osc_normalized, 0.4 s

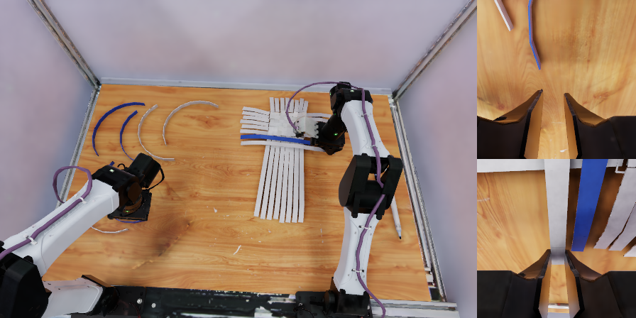R 464 -340 28, -6 14 -99, 99 -11 -8, 14. L 235 231 63, 3 31 -95, 100 1 4, 24. Camera 49 -48 855, 41 1 -91, 2 -100 0

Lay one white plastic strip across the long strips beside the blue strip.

[0.000, 0.000, 0.000, 0.000, 0.000, 0.000, 1.00, 0.004, 0.002, -0.003, 0.001, -0.002, 0.008, 0.44]
